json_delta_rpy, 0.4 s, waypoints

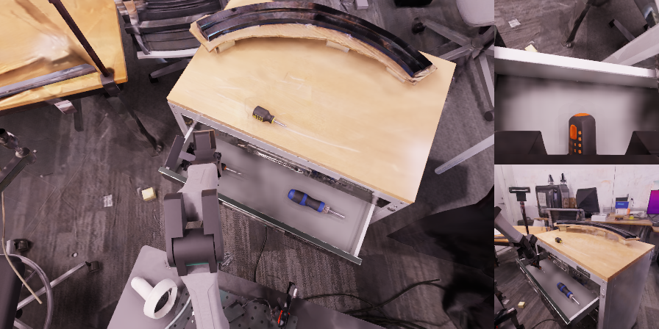R 429 277 -176, 27 49 -83, 94 4 33, 24. Camera 168 -5 770, 30 17 -94, 44 -90 -2

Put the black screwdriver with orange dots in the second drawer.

{"arm": {"position": {"x": 17.0, "y": 6.2, "z": -8.0}, "rotation": {"roll": 2.1, "pitch": -4.3, "yaw": -0.1}, "grip": 0.09}}
